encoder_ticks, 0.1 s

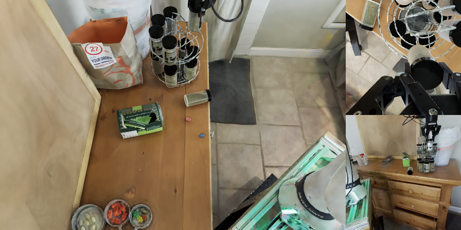R joints 4 8 -10 -100 2 106 89, 594 -57 269, -2 2 -100, 100 -9 -2, 45. Camera 163 399 794, 35 -30 -89, -65 -76 0
2091,2136,1933,909,2071,3257,3060,45

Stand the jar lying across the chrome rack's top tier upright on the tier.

2100,2146,1937,914,2057,3270,3078,4
